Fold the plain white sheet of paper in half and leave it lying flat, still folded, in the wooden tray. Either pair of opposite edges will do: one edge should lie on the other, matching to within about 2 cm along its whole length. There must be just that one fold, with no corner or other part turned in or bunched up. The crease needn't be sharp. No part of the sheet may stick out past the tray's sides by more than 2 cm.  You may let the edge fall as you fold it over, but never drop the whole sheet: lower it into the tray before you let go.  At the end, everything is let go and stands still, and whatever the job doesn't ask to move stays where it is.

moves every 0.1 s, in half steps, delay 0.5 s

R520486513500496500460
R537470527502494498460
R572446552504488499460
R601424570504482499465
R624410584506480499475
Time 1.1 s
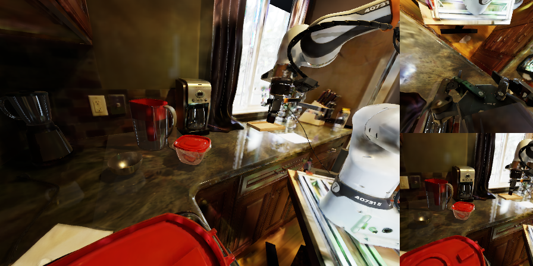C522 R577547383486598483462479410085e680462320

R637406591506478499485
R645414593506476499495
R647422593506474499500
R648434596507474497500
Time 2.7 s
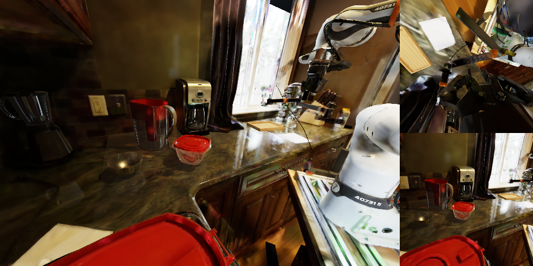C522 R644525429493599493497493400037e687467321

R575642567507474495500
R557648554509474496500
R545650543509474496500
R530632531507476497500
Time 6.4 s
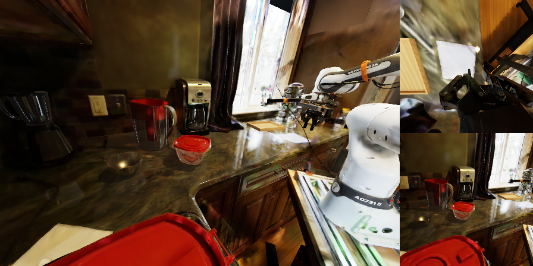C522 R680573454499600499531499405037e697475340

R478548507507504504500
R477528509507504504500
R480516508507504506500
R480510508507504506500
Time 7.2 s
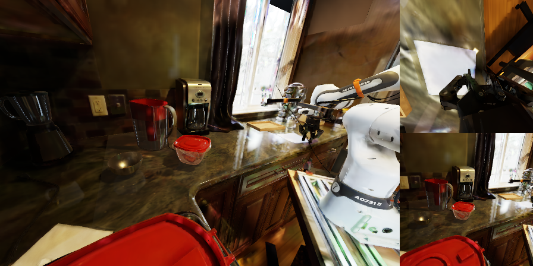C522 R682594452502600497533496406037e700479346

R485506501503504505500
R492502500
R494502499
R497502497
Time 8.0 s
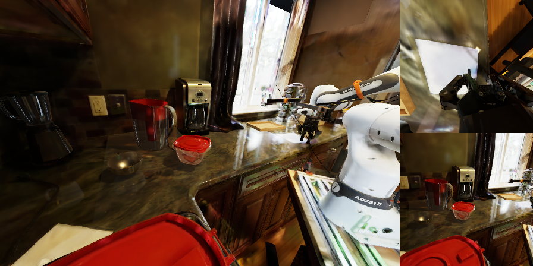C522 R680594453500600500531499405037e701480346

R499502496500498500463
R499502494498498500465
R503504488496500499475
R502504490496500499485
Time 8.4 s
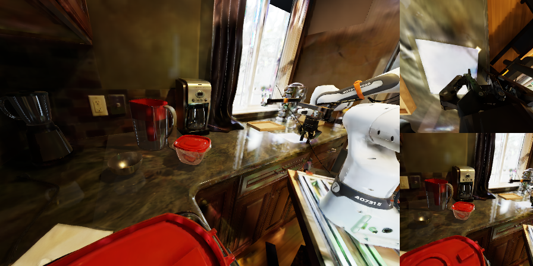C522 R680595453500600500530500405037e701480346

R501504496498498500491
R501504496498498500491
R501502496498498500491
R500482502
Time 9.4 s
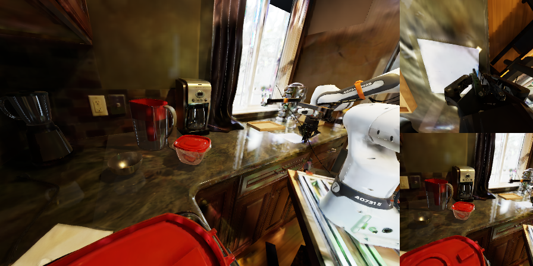C522 R679594453499600501531501405009e701480345

R490338563
R481338572
R473340580497496495491
R461358600497496495491
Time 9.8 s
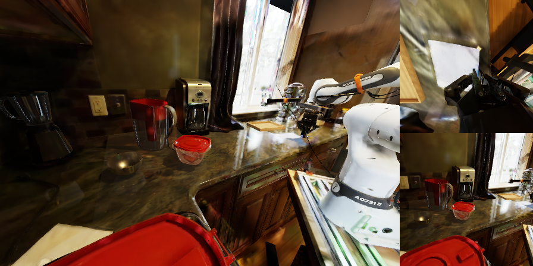C522 R676584457499600501530501405009e700479345

R449374615497496495491
R439398630497496495491
R437416641497496495491
R436434643497496495491
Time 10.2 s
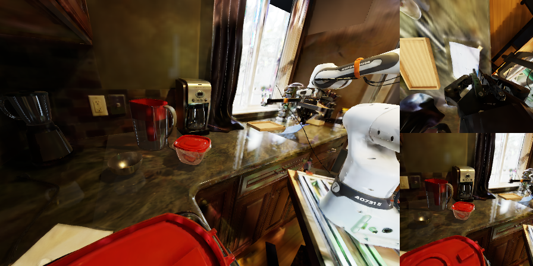C522 R674565465497600502530502405009e697476348

R439444642
R443450631
R447456621
R457462605
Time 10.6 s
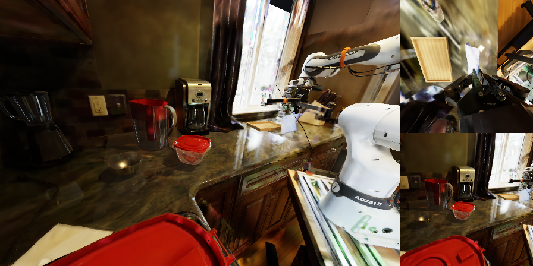C522 R667552480498600501531501405009e691475362

R466466595
R476466579
R481464565505498505491
R487456548505498503491
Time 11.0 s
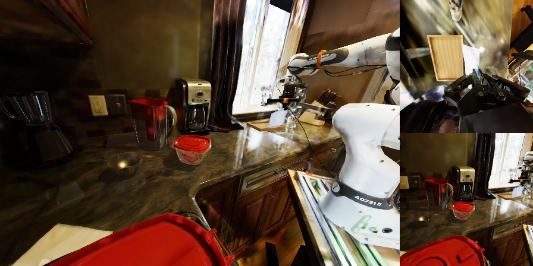C522 R658550498501600499532498405009e682479381

R492448533505496503491
R497442524506496501491
R497440520506496501491
R496440519506496501491
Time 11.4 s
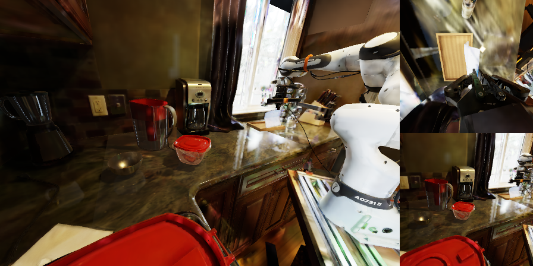C522 R653553509501600498531497405009e675485392

R494442519506496501491
R493448515506496501491
R494460509
R500474502
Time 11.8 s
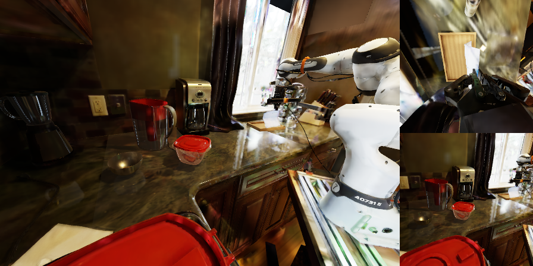C522 R652555512500600497530497405009e673488396

R503486497
R501496494
R499502494
R499504494
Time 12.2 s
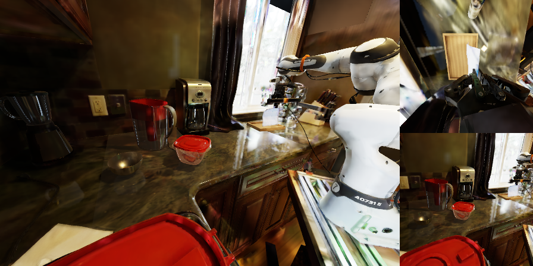C522 R652550514499600499532499405009e672488397

R499504494
R499504494
R501504496
R501504496
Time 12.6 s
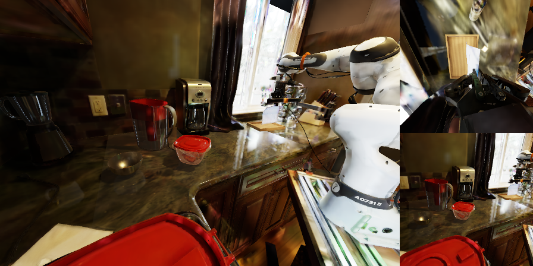C522 R652547515500600500533500405009e671488397

R501502496
hold
hold
hold
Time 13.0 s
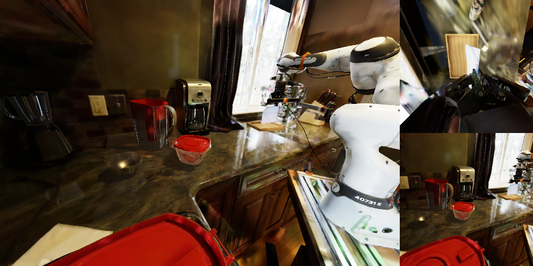C522 R651547515499600500532500405009e671488397

hold
R498516510
R494534517
R488558532
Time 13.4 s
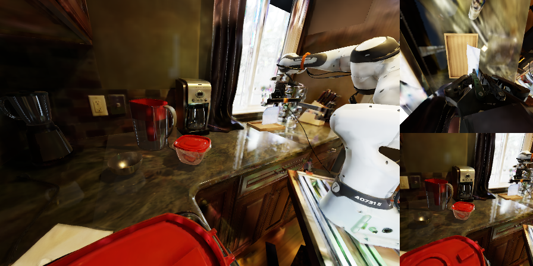C522 R652547514499600499533500405009e671487396

R483576547
R477590563
R474600576
R478608579505502503491
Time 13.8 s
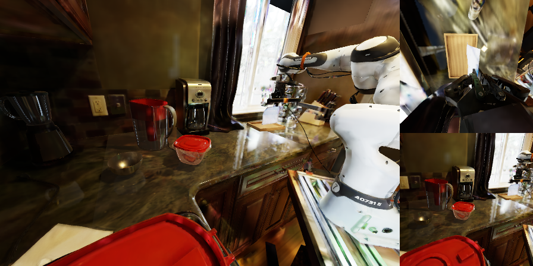C522 R652547513500600499533499406009e671487396

R481614576507502504491
R490618551503502503491
R502618527500504502491
R509608506
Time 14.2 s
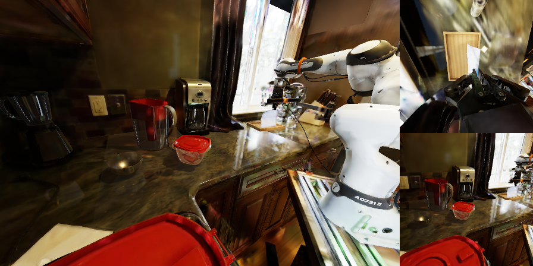C522 R650556516500600499533499406009e670490399

R510596492
R507582485
R506572481
R505558487
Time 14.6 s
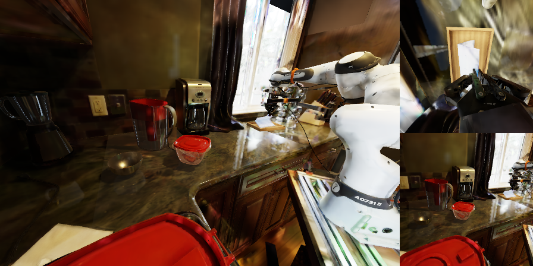C522 R647571522500600499534500406009e668498404

R502548492
R496534501
R494524507
R493518511505502497491
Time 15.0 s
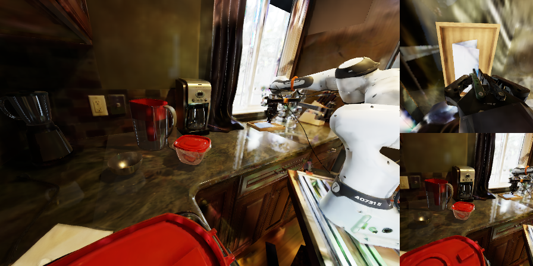C522 R649584520499600498534498406009e672503404

R493516513505504497491
R495514513505504497491
R495514513
R495512511
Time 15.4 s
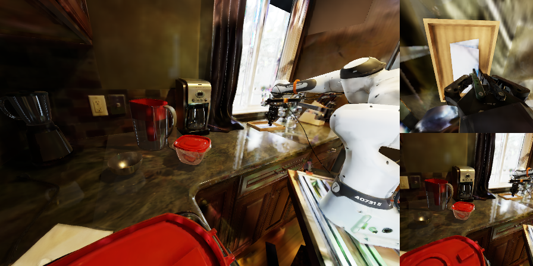C522 R651589517499600498534498406009e675503402

R494510509
R494506507
R493502505
R495498505
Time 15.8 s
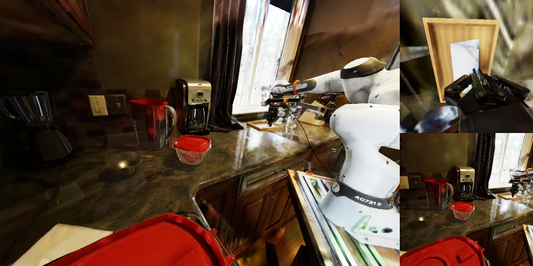C522 R651589517500600499533499406009e676503402

R497496503
R499498504
hold
hold
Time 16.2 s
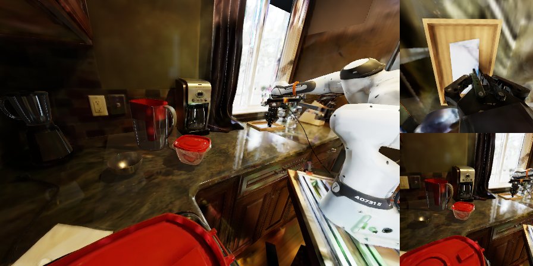C522 R650591518501600500532500405009e676504402

hold
hold
hold
R500498498498498500514
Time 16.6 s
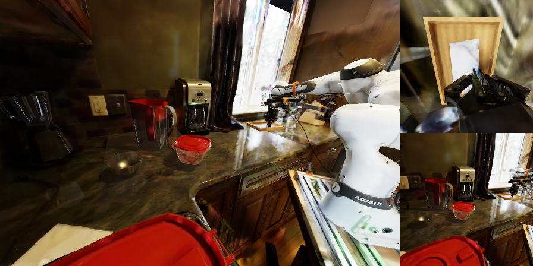C522 R650591518500600500532500405009e676504403

R500498498498498500511
R503496497498498500511
R503496497498498500510
R503474497
R501454496
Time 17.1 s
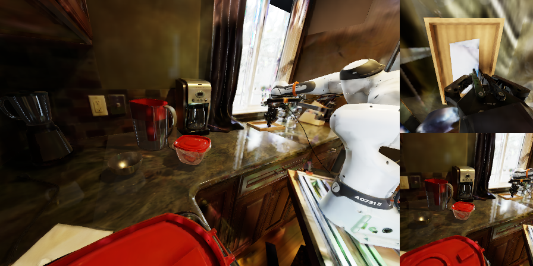C522 R650591519500600500532500405009e676504403

R500418492500498500540
R499390487498498500540
R496370472498498500540
R491360459498498498540
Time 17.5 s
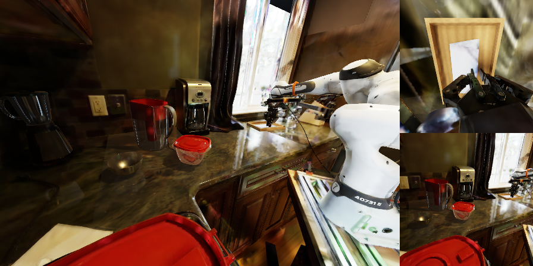C522 R650591519500600500532500405020e675504403

R487372450498496498540
R484388443497496497534
R490430446495496497525
R496466456495498497515
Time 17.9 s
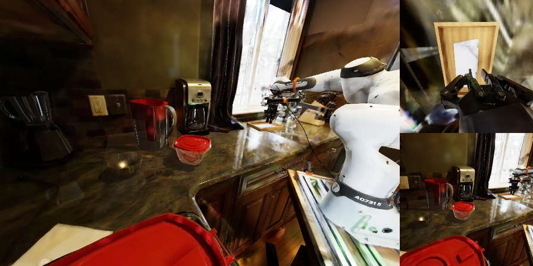C522 R649581520499600501531501405037e675502402

R500492463495498497506
R501504469
R501504469
R500502471
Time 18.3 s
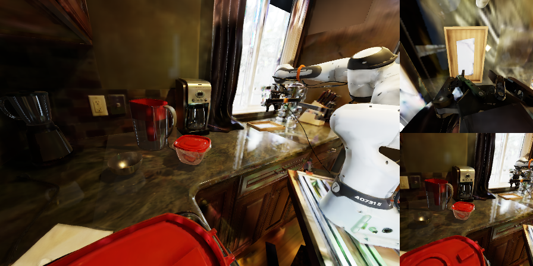C522 R646562517498600502532502405074e674495399

R501500476
R502496482
R502496490
hold
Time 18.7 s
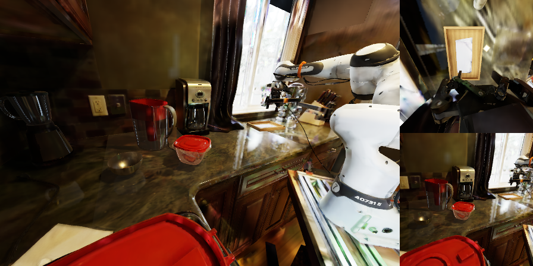C522 R646559516499600501532501405085e674492398

hold
R500502508
R498502510
R498502510
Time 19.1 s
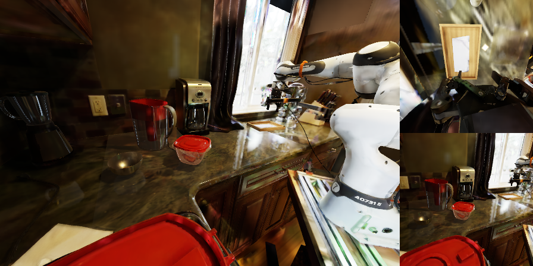C522 R646560512499600499533499406085e675491396

R496502507
R496502507
R495502505
R495502505
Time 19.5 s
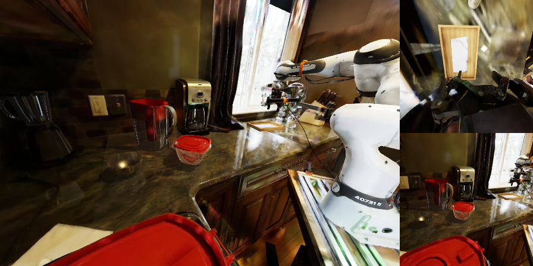C522 R646559511501600499533499406085e675489396

R497502503
R497502503
R499502504
hold
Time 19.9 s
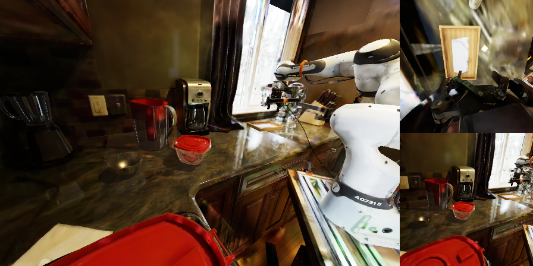C522 R646559512500600499533499406085e675490396

hold
hold
hold
hold
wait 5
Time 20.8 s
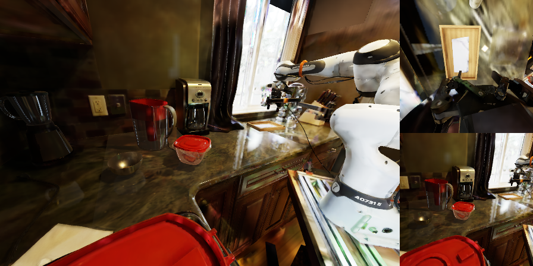C522 R646559512500600500533500405085e675490396

hold
hold
hold
hold
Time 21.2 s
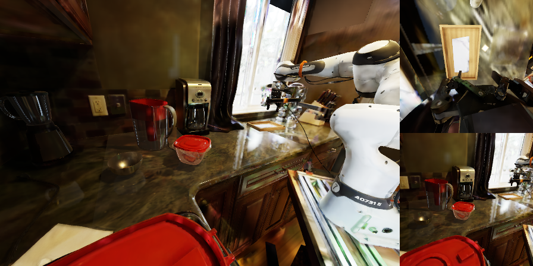C522 R646560513500600500532500405085e675490396

hold
hold
hold
hold
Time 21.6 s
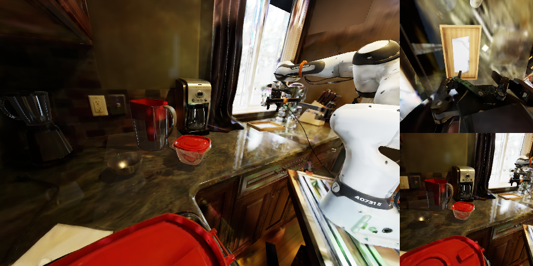C522 R646560513499600500532500405085e675490396

hold
hold
hold
hold
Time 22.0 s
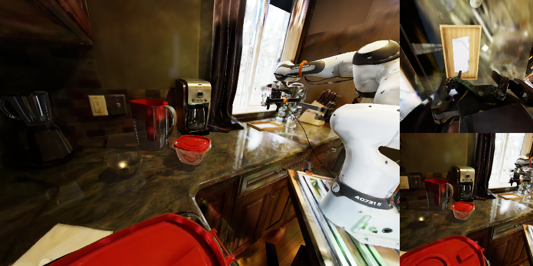C522 R646560513499600500532500405085e675490396

done
